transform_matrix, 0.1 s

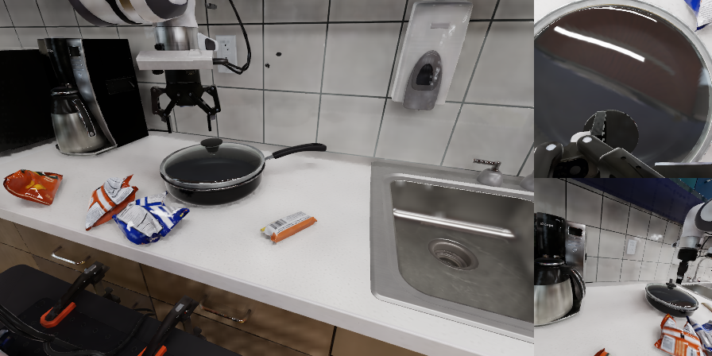R 510 54 165, -2 -2 -100, -47 88 -1, 88. Camera 9 -328 361, 83 31 -47, 35 -94 0
matrix: -0.884 -0.468 -0.015 0.510 -0.467 0.884 -0.020 0.054 0.023 -0.010 -1.000 0.165; gripper: 0.088

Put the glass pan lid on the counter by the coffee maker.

matrix: -0.852 -0.524 -0.009 0.537 -0.524 0.852 -0.011 0.043 0.014 -0.005 -1.000 0.154
